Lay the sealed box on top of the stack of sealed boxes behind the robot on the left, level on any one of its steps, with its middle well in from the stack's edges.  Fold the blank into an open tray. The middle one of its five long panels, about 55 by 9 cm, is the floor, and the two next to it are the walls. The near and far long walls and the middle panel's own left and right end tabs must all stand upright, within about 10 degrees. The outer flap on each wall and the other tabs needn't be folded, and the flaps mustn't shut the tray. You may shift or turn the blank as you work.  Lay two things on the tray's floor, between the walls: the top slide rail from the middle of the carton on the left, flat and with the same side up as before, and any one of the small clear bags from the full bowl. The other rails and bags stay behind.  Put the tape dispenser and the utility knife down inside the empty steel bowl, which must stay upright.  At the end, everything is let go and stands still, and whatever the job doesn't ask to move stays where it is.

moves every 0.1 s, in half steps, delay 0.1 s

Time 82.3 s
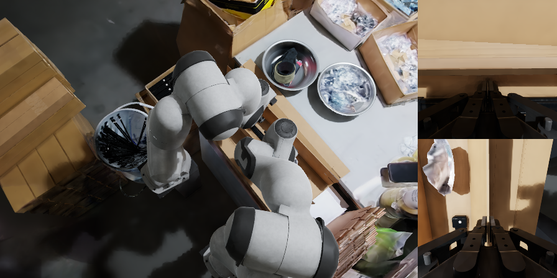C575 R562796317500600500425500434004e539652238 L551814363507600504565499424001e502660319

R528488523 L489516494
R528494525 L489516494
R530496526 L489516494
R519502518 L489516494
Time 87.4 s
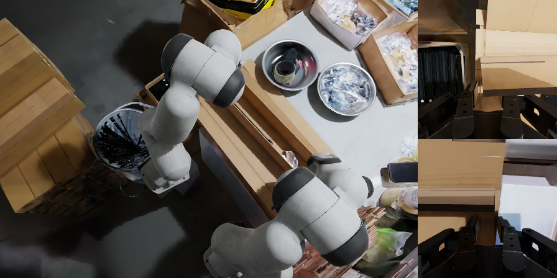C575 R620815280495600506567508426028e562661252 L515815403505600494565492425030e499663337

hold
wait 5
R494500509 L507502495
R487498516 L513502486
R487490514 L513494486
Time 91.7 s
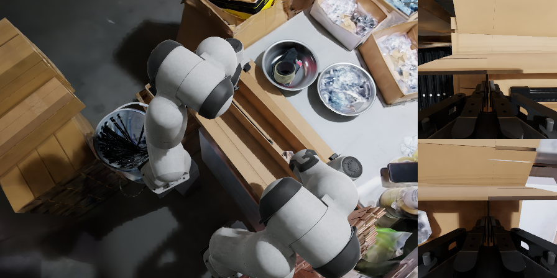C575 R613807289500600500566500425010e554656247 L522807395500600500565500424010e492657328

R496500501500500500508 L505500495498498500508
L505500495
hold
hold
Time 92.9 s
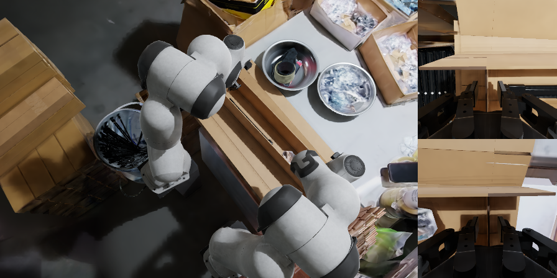C575 R613800290500600500566500425030e552654239 L523801395500600500565500424030e483655326

R498398498500500500534 L496398497500500500533
R498402498500500500525 L496402497500500500525
R500424498498500500527 L498424500502500502526
R498446502498500500518 L502444498500500502518
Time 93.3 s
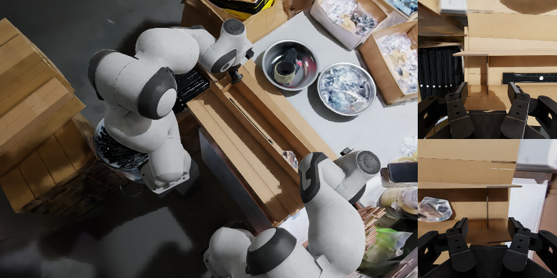C575 R613780289500600501566500425061e545651220 L522781395501600500565499424062e458652322

R500478502498500502510 L500478498500500502509
R500494500 L500494500
hold
hold
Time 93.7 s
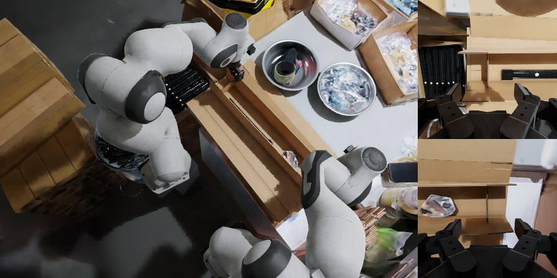C575 R613775289500600499566500425075e543651215 L522776395499600499565500424075e453652320

hold
hold
hold
hold
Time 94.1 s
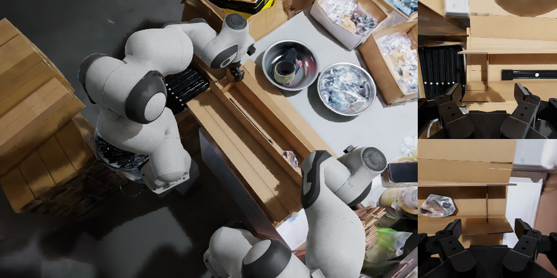C575 R613775289500600499566500425075e543651215 L522776395499600500565500424075e453652320

hold
hold
hold
hold
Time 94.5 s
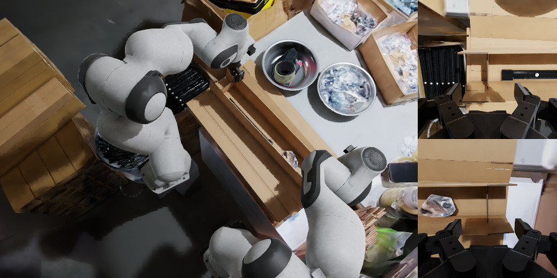C575 R613775289500600499566500425075e543651216 L522776395500600500565500424075e453652320

hold
hold
hold
hold
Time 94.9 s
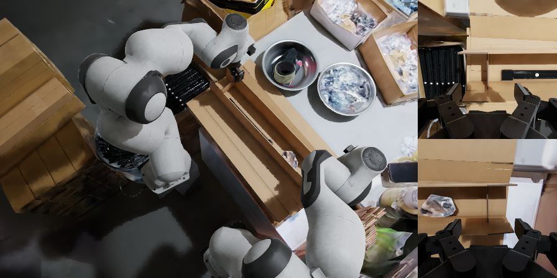C575 R613775289500600499566500425075e543651216 L522776395499600500565500424075e453652320

hold
hold
hold
hold
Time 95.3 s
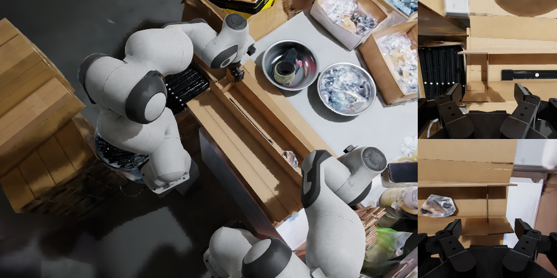C575 R613775289500600499566500425075e543651216 L522776395500600500565500424075e453652320

done
